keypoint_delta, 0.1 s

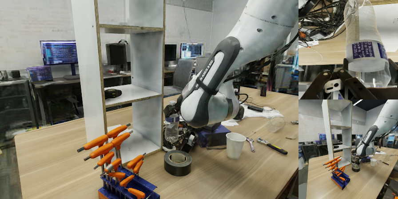R 105 300 762, -33 68 65, -88 3 -47, 63. Camera 543, 0 29 96, 100 0 0

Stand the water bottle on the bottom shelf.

R455515507455507474528503508
